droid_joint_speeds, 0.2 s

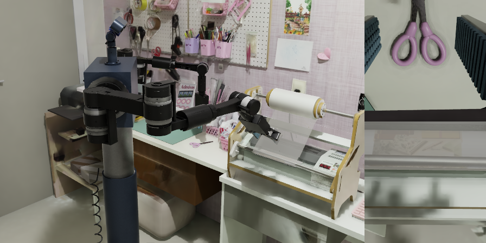R joints 0 56 -73 98 44 -11, 701 -87 284, 51 53 -68, 72 -69 1, 84. L joints 6 13 -88 91 -84 146, 467 528 103, 1 0 -100, 41 -91 1, 51. Torso joints 243. Base. Camera 289 -1646 939, 3 94 -34, 100 -3 0

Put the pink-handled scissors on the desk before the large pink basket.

[0.00, 0.00, 0.00, 0.00, 0.00, 0.00, 0.00, 0.32, 0.21, 0.22, 0.06, 0.27, 0.05, 0.41, 0.000, 0.000, 0.000, -0.01]
